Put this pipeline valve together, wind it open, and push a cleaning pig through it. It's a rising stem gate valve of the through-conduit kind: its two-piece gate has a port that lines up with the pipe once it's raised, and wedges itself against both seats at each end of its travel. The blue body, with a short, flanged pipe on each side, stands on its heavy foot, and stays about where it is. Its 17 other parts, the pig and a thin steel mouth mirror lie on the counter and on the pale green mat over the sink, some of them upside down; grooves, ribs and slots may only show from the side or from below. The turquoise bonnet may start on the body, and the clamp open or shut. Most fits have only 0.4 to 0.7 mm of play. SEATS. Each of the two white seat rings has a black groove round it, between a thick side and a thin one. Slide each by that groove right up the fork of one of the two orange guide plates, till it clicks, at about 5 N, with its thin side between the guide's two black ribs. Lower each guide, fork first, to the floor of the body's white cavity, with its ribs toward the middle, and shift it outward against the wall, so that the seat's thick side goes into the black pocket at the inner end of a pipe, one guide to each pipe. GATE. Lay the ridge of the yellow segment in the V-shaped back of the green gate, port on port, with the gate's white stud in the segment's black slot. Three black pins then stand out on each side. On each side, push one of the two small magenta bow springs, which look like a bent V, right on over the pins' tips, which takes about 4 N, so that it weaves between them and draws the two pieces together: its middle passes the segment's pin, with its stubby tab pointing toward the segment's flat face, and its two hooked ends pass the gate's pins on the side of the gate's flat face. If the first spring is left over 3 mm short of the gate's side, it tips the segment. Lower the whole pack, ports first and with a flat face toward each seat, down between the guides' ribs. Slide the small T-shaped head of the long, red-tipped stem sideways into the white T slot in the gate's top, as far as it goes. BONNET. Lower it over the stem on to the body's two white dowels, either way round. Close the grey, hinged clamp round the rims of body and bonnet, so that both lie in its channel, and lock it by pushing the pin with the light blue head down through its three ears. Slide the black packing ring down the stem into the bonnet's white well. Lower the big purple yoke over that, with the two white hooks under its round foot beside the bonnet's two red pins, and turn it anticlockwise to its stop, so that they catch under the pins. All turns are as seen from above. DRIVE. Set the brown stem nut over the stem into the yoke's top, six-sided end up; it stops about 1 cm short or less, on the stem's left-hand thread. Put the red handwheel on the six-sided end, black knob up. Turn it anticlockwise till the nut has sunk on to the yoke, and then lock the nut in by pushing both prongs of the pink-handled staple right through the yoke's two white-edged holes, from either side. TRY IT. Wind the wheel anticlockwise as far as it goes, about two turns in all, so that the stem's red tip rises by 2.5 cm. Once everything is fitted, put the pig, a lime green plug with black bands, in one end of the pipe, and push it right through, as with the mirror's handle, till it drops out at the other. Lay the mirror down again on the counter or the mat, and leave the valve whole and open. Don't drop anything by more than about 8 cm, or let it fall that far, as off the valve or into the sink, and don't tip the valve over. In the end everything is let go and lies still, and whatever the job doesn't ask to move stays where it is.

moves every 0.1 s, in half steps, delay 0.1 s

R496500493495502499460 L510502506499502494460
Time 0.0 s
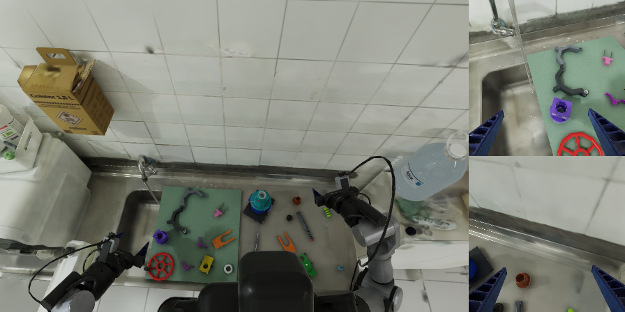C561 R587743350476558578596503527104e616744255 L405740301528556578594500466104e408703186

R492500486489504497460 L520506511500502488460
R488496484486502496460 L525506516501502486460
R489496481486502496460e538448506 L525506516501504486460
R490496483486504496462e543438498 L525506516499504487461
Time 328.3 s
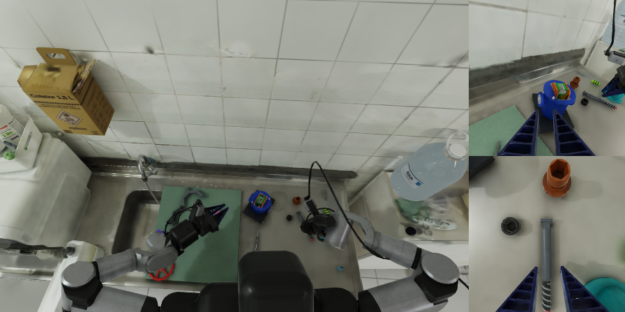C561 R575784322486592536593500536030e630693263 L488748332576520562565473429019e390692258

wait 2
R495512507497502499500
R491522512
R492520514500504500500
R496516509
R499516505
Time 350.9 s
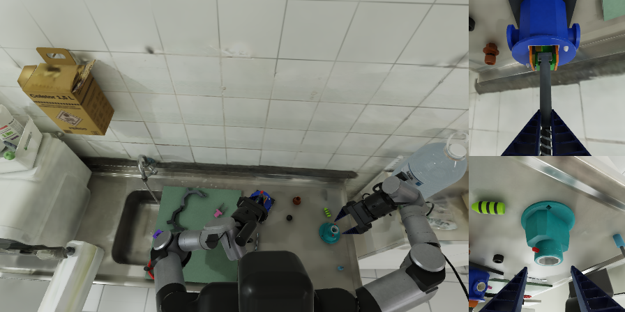C561 R604772314453586481540502408054e627696269 L523750342540564565415499553014e439742290

L503500505
hold
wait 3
L502500503
L504500507
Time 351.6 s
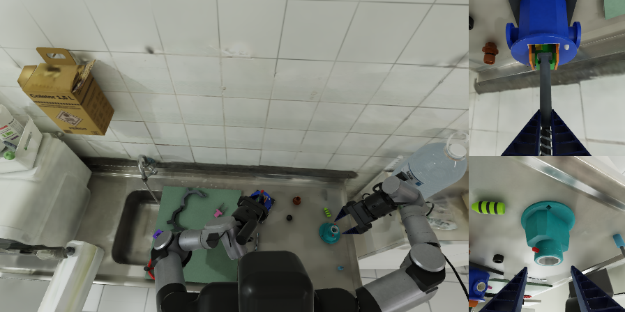C561 R604772314453586481540502408054e627696269 L524750342540564565415499553014e440742290

L504500507
L503500505
L503500505
L503500505
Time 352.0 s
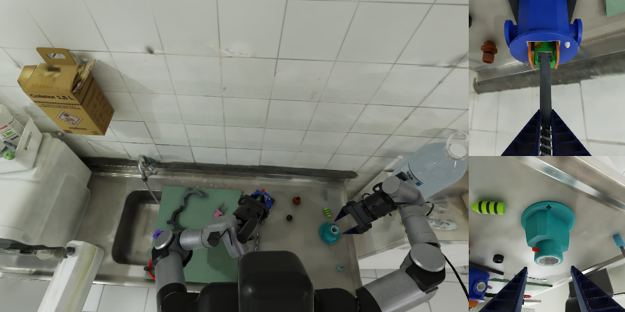C561 R604772314453586481540502408054e627696269 L524750344540564565415499553014e440742290

L503500505
L504500507
L504500507
hold
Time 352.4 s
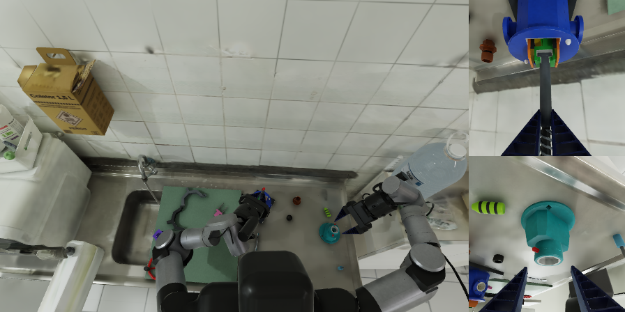C561 R604772314453586481540502408054e627696269 L525750345540564565415499553014e441742291

hold
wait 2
L500500500500500500514
L500500500500500500510
L500500500500500500507
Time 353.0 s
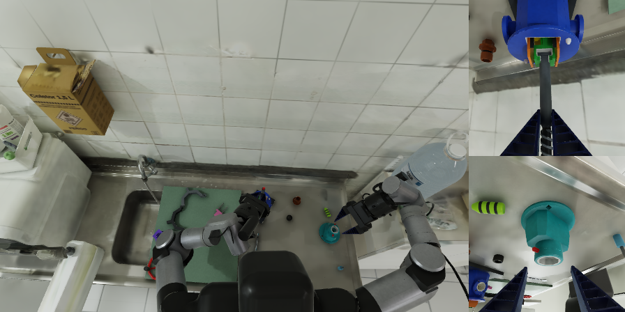C561 R604772314453586481540502408054e627696269 L525751345540564565415499553023e441742291

hold
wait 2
R497506499
R494510497499500498500
R493512495
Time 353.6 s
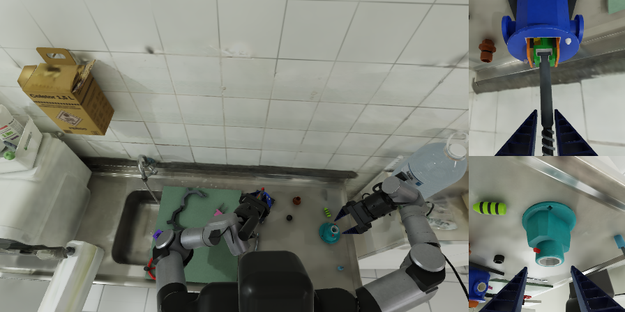C561 R604773314453586481540502408054e628697269 L525751345540564565415499553023e441742291

R494512494
R496514493
R496512493
R497510495
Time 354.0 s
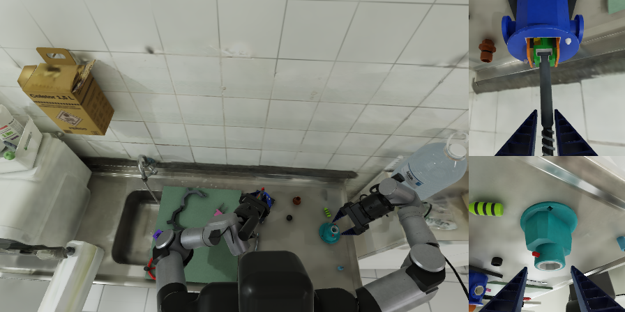C561 R603775313453586481540502408054e628697269 L525751345540564565415499553023e441742291

R495510496
R495508496
R496508498
R498508497
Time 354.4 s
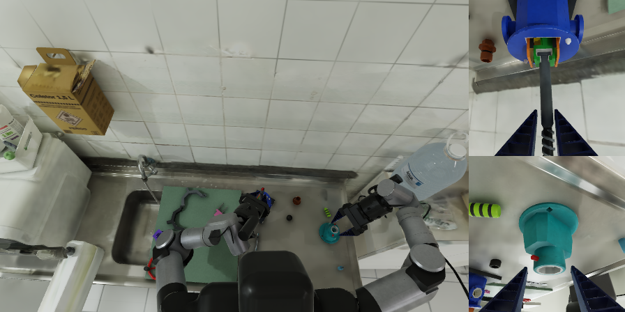C561 R602776313453586481540502408054e628697268 L525751345540564565415499553023e441742291

R495508496
R495508496
R496506498
R498508497
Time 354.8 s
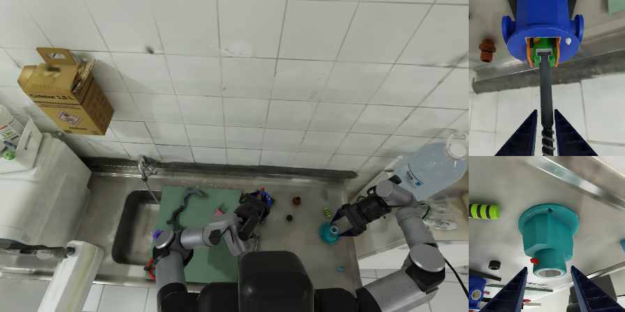C561 R602777313453586481540502408054e628697268 L525750345540564565415499553023e441742291

R495508496
R495508496
R495508496
R495508496
